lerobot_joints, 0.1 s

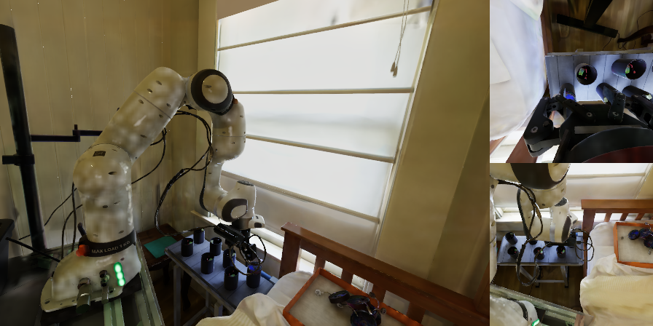R joints -9 34 0 -143 -17 177 -5, 426 -37 -29, -1 1 -100, -25 97 1, 88. Camera -13 -613 556, 59 78 -22, 81 -58 7
{"j1.pos": -9.1, "j2.pos": 34.4, "j3.pos": 0.0, "j4.pos": -142.6, "j5.pos": -17.5, "j6.pos": 177.4, "j7.pos": -4.5, "grip.pos": 100}

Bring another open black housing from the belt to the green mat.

{"j1.pos": -4.7, "j2.pos": 35.3, "j3.pos": -3.0, "j4.pos": -146.4, "j5.pos": -17.5, "j6.pos": 182.7, "j7.pos": -2.5, "grip.pos": 100}
